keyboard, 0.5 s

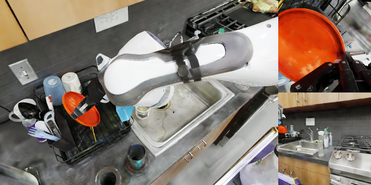R -198 489 305, -70 68 -20, -21 -47 -86, 5. Camera 875, 0 78 63, 100 0 0

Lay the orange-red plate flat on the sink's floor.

> x5
